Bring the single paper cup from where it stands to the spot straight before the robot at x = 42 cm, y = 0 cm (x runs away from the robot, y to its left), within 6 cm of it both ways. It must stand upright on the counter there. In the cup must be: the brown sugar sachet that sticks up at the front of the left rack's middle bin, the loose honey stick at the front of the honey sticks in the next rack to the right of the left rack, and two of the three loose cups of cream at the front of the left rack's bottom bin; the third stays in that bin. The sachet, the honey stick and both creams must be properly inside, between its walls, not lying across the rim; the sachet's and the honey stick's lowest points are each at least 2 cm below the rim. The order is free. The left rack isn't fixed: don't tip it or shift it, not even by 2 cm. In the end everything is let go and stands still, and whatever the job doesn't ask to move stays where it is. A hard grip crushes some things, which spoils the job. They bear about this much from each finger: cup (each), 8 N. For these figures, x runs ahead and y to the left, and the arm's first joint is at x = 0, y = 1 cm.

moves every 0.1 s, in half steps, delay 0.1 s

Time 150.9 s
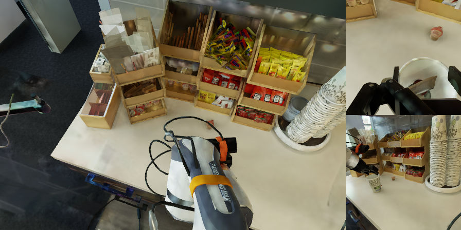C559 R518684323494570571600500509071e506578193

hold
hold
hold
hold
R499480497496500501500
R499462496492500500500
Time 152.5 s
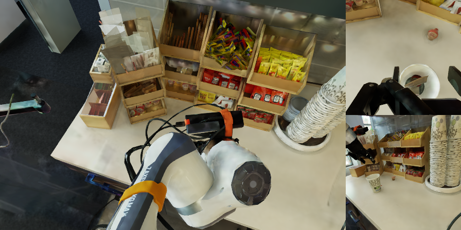C559 R518665322493582557599501511071e464577189

R501490496
R501490496
R501494498
hold
hold
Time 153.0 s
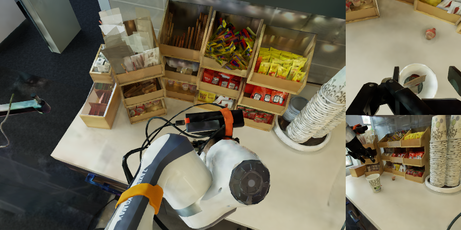C559 R519663322495582557600500509071e464577188

R499504497
R499504497
hold
hold
hold
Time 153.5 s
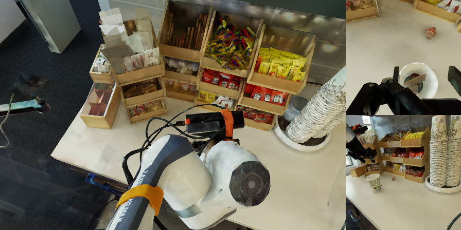C559 R519664321495582557600500509071e464577188

hold
hold
hold
hold
hold
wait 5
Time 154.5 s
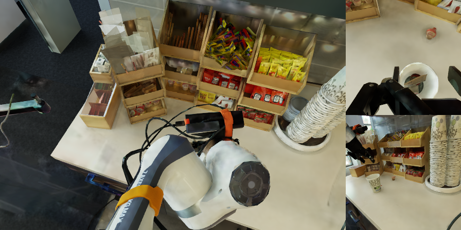C559 R518664321495582557600500509071e464577188

hold
hold
hold
hold
hold
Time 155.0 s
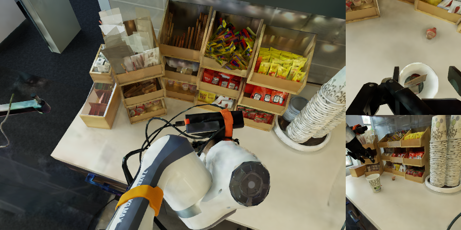C559 R518664321495582557600500509071e464577188

hold
hold
hold
hold
hold
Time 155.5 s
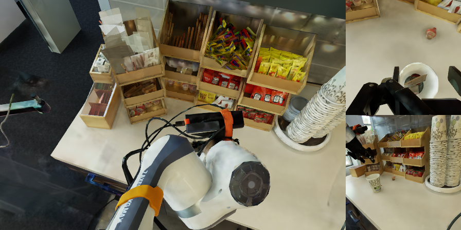C559 R518664321495582557600500509071e464577188

done
